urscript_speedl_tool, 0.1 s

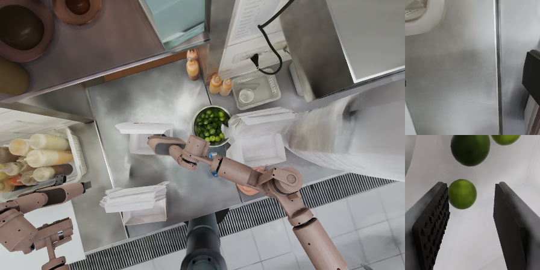R -196 954 36, -47 82 32, -85 -51 6, 29. L -484 818 -168, -1 100 -1, 98 1 19, 82. Camera 997, 0 100 4, 100 0 0

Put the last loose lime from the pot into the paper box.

speedl(in_tool([-0.019, 0.033, -0.143, 0.12, 0.01, -0.42]), a=5) # right
rq_move(170) # right
speedl(in_tool([0.000, 0.000, 0.000, 0.00, 0.00, 0.00]), a=5) # left
rq_move(1) # left
